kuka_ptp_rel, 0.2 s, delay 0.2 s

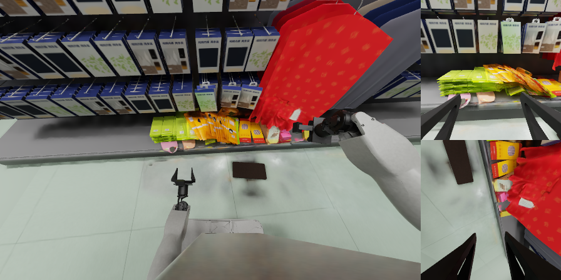R joints -4 -58 8 120 48 -40 86, 509 -393 537, 40 -17 -90, 89 -16 43, 45. L joints -23 4 -4 -81 2 -41 -5, 443 222 247, 99 1 14, 1 -100 0, 89. Torso joints -585. Base. Camera 160 60 1038, 54 0 -84, 0 -100 0

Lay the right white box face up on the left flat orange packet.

R: GRIP(46.0)
SET_base({forward 8.5, left 4.8, turn_left 0.00})
